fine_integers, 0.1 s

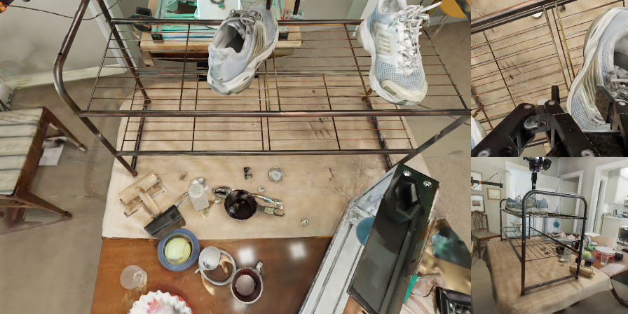R 481 145 473, -1 1 -100, -29 -96 -1, 43. Camera 908 65 739, -45 0 -89, 0 100 0
48078,14513,47314,-30989,4580,218,4326

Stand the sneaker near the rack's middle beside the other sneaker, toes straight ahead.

48916,11041,47513,-31011,5176,61,4238
